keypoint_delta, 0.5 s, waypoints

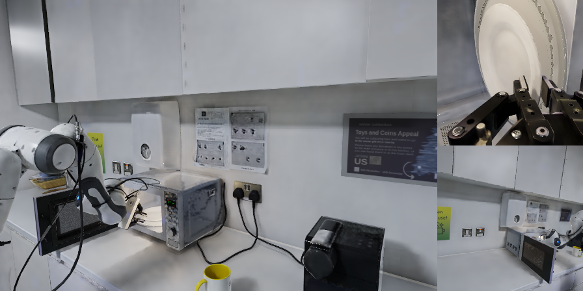R -366 503 1223, 51 52 69, -33 85 -40, 21. Camera 579, 0 13 99, 100 2 0

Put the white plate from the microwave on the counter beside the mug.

R506503505498506497502498499
